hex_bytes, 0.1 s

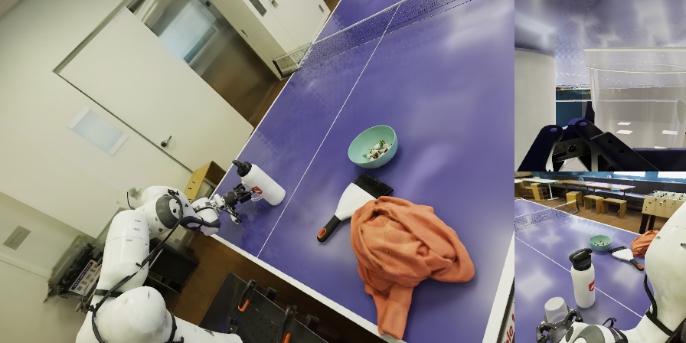R -619 655 1051, 86 35 36, -38 -1 92, 77. Camera 718, -41 45 79, 74 68 0

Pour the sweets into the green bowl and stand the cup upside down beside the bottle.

7D48017F27FE7F4804000
